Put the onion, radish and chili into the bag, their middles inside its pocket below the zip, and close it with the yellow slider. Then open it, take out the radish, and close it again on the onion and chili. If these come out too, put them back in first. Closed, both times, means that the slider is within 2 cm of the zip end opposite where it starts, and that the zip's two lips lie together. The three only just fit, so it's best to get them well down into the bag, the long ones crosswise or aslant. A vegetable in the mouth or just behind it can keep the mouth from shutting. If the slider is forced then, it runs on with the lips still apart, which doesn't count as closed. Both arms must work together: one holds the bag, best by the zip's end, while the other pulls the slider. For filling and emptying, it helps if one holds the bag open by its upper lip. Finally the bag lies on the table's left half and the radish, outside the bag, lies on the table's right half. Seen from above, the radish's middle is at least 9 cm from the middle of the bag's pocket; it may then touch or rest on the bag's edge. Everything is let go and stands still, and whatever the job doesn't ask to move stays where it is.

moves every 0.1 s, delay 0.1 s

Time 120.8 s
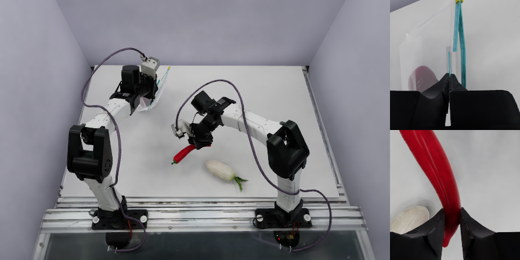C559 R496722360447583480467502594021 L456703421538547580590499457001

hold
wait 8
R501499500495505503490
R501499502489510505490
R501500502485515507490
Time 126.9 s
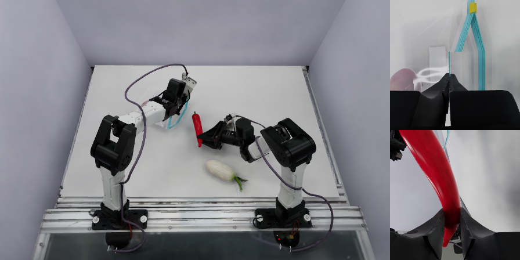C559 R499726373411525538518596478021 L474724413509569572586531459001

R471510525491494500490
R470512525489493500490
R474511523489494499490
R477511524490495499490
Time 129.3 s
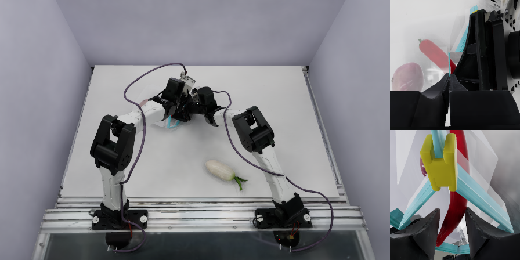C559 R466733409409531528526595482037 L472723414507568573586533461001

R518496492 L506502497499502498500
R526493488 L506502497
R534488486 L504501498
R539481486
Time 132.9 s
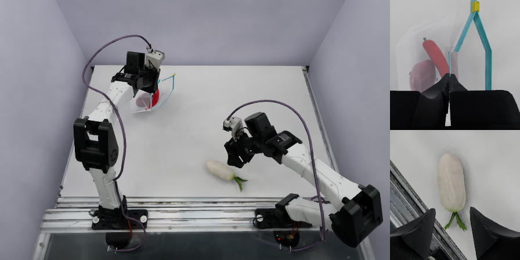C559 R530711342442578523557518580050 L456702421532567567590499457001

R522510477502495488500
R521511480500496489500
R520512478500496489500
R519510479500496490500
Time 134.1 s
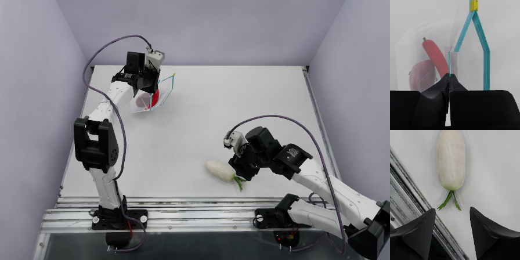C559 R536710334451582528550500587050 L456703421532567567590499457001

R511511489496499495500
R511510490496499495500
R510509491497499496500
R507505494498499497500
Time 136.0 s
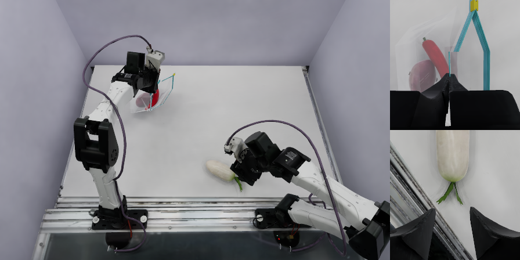C559 R540721330457587524549500587050 L456703421532567567590499457001

R492530505502502503500
R489525508503502504500
R489523508503502504500
R490523507502502503500
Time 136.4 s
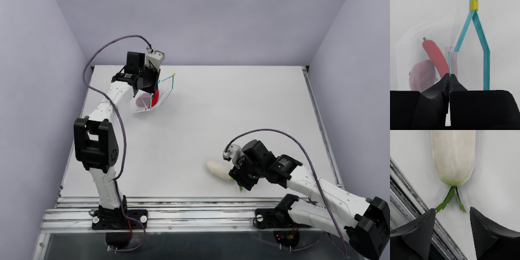C559 R539729330456586525549500587050 L456703421532567567590499457001

R491521506501501502500
R491517506502501503500
R492511505502501503500
R494506503502501503500
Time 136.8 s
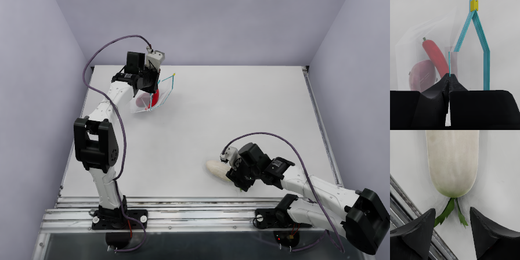C559 R538735331456587525550500587050 L456703421532567567590499457001

R495502503501501502489
R496501502501501502489
R498502500500501501492
R499502500
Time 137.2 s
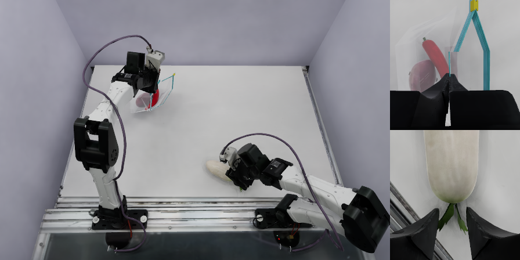C559 R537736332455586526550500587039 L456703421532567567590499457001

R499502499
R499502499
R500502499500500500485
R500501499500500500485
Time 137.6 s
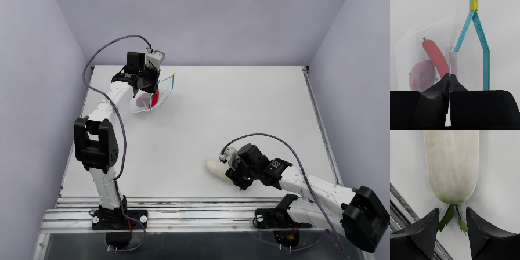C559 R537737332455585526550500586035 L456703421532567567590499457001

R500500500500500500489
hold
hold
hold
R500500500500500500486
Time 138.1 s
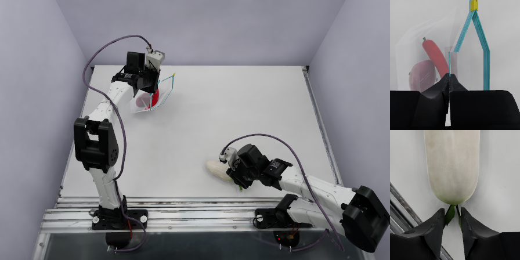C559 R537737332455585526550500586025 L456703421532567567590499457001

R500500500500500500486
R500500500500500500490
hold
hold
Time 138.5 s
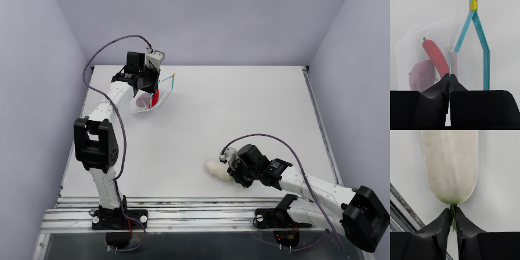C559 R537737332455585526550500586011 L456703421532567567590499457001

hold
R500500500500500500489
R500500500500500500489
R500500500500500500494
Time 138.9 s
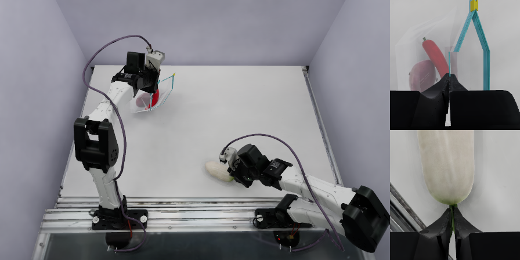C559 R537737332455585526551500586005 L456703421532567567590499457001

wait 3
R500496500
R500491500
R500476500
R500462500
R499447501
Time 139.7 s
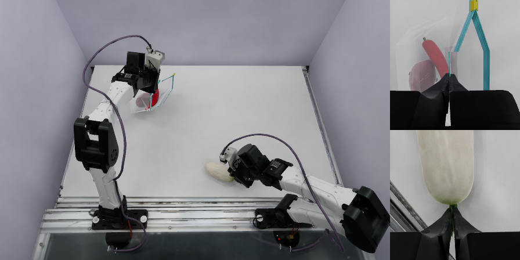C559 R537735331456586526551500586005 L456703421532567567590499457001

R500442501
R504461497
R507481494497500497496
R508496492496500496496
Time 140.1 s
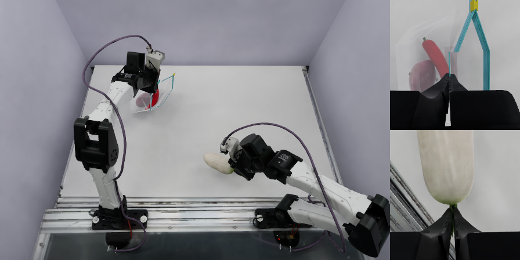C559 R535720333453584528551499586005 L456703421532567567590499457001

R507497494497500497496
R504495497
R502494499
R500494500
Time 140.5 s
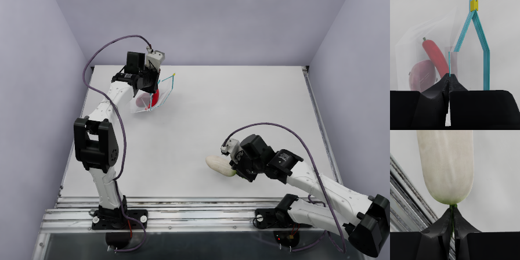C559 R537721332456586526551500586005 L456703421532567567590499457001

R499494502
R499496502
R500498501
hold
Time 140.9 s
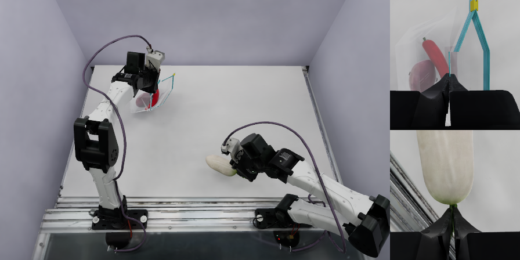C559 R537719332456586526551500586005 L456703421532567567590499457001

hold
hold
R494500505496503505496
R489501509491507510496
R484501514487510515496 L504502497501500501500
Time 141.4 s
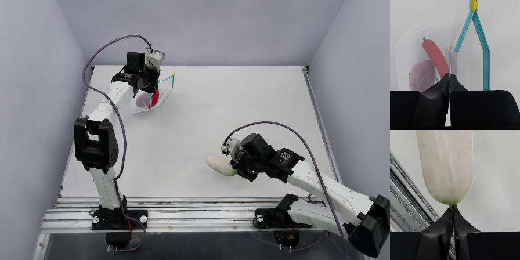C559 R537719332455585525553503585005 L456703421532567567590499457001

R479501516486512518496 L508504494501501502500
R475500515485511520496 L515508488501501504500
R472497515485511522496 L521507484503502506500
R472495516486511523496 L527503482505502508500
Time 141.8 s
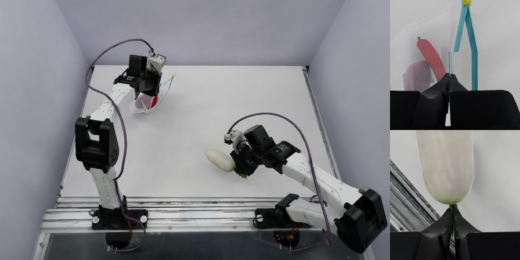C559 R535722336449584519561520576005 L458708419532570564590499456001

R472495516485512523496 L527498482508502509500
R472496516485512523496 L525492484510501509500
R473496516485512523496 L523491485511500509500
R473496516485512523496 L522493487511500509500
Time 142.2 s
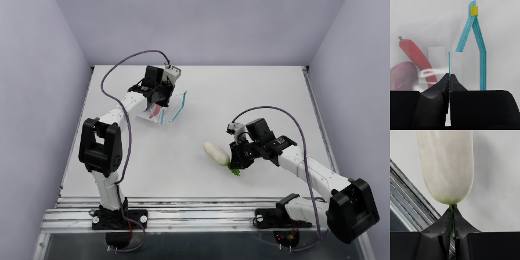C559 R529722342436575516566543561005 L470715410530572562586507450001

R475498515484512523496 L521495488510499509500
R476499513484512522496 L518500490510499510500
R478502511483511522496 L515503493510498510500
R478502510482511522496 L511507495510497511500
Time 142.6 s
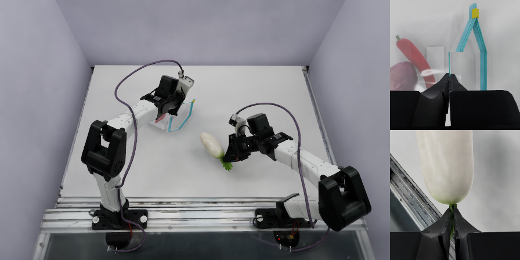C559 R523721347427566516564560547005 L477719405526573563584515448001

R479502511482512522496 L509510498509497511500
R479501512483512522496 L504505502508496509500
R480499512483512522496 L499502505506496506500
R480498513484512522496 L495500506505497504500
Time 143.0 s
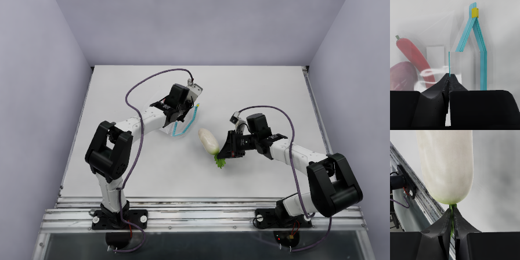C559 R517723352418554516557578525005 L482722403521571567582525448001

R481497513484512522496 L494499505504497503500
R486496508489508517496 L495499504503498503500
R488495507490508516496 L495498504503498503500
R489494507491507515496 L496499503502498503500
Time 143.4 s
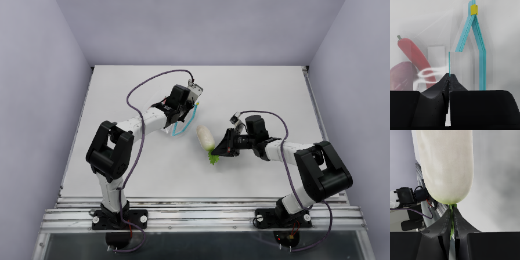C559 R513723356412544520546588508004 L481722403519570569582527450001

R490497506491507515496 L497500502
R493500502492504511496
R494498500494504510496
R494496500495503510496
